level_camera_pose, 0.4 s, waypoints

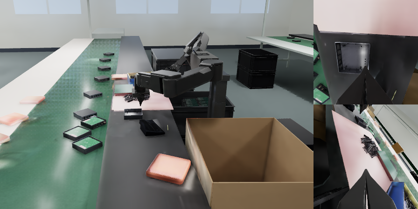R 53 565 2112, -57 36 -73, -74 -62 27, 0. L -99 571 1575, -6 98 18, 99 3 14, 0. Camera 650, 0 34 94, 100 0 0
R513641778443536427426438527000 L475643644494598518599503514000

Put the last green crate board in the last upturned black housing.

R524647786445547431420445526000 L476642645498599514599500515000
